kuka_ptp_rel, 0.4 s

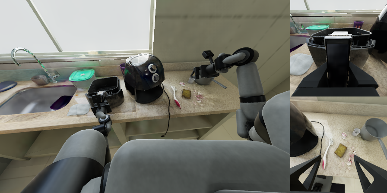R joints -16 33 15 -124 66 90 20, 566 -275 226, 65 12 -75, 19 -98 0, 89. L joints 39 4 21 -140 7 22 -6, 469 348 72, 94 27 -18, 28 -96 0, 29. Torso joints 704. Base. Camera 62 62 541, 70 0 -71, 1 -100 1

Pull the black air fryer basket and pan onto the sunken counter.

R: PTP_REL {A1 4.79, A2 -9.65, A3 0.24, A4 -1.51, A5 -15.05, A6 0.00, A7 0.00}
R: GRIP(89.3)
L: PTP_REL {A1 -3.80, A2 0.00, A3 0.00, A4 4.74, A5 -0.41, A6 -0.88, A7 0.02}
L: GRIP(0.0)
SET_torso({t1 4.2})
